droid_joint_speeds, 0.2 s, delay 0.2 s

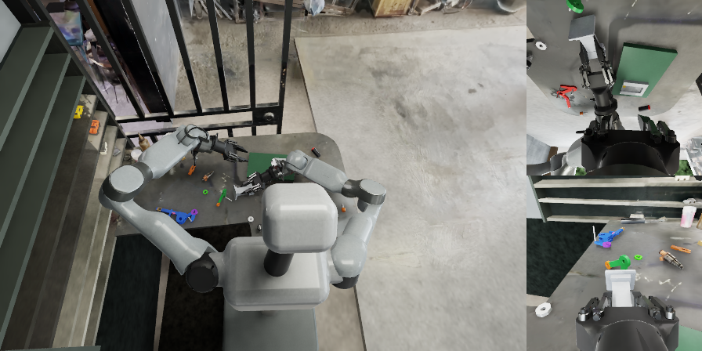R joints 5 57 -56 79 49 -5 -56, 437 131 37, -24 84 -48, 96 27 -1, 32. L joints 111 47 -62 -88 94 4 -54, 522 101 208, 7 -77 -64, 100 8 0, 48. Camera -184 39 1283, 49 -1 -87, -2 -100 0

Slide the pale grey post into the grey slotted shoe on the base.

[0.00, 0.01, 0.00, 0.00, 0.00, 0.00, 0.00, 1.00, 0.00, 0.00, 0.00, 0.00, 0.00, 0.00, 0.00, 0.45]
